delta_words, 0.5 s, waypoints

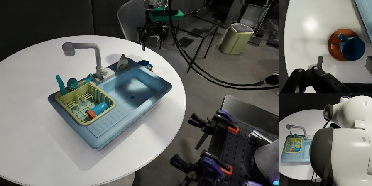R 96 408 708, 4 98 -17, -93 -2 -37, 72. Camera 547, 7 70 71, 99 -10 0

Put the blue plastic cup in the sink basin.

R left 4 down 5 near 3 tipnear 3 close 1
